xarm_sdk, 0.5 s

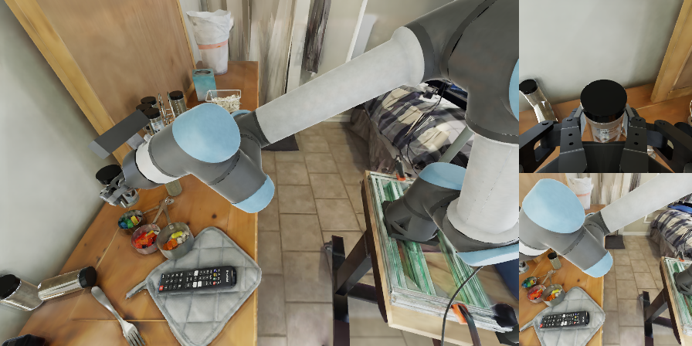R 751 280 215, 82 -3 -58, -4 -100 0, 41. Camera 408 499 532, 16 -70 -70, -97 -23 1
arm.set_servo_cartesian([750.8, 279.6, 215.3, -179.8, -54.8, -2.2])
arm.set_gripper_position(406)

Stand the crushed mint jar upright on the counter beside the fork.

arm.set_servo_cartesian([757.3, 384.8, 94.8, -179.8, -54.8, -0.6])
arm.set_gripper_position(4)
